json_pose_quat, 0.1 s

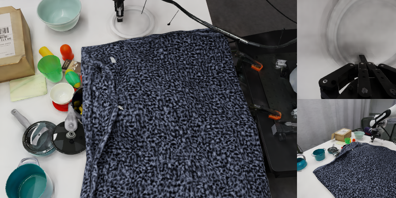R 654 -350 15, 4 4 -100, -2 100 4, 0. Camera 606 569 943, -3 -50 -86, -100 8 -1
{"arm": {"position": [0.654, -0.350, 0.015], "rotation": [0.019, -0.010, 1.000, 0.018], "gripper": 0.000}}

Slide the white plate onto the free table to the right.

{"arm": {"position": [0.690, -0.351, 0.021], "rotation": [0.000, -0.006, 1.000, 0.001]}}
